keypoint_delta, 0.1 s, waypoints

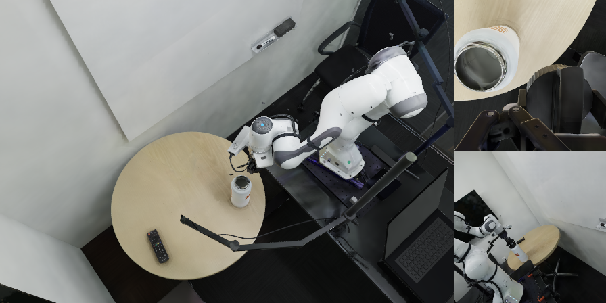R 130 1315 612, 3 100 3, 54 -4 84, 68. Camera 1582, 0 89 46, 100 0 0

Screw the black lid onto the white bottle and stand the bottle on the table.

R493489490516496527471503460
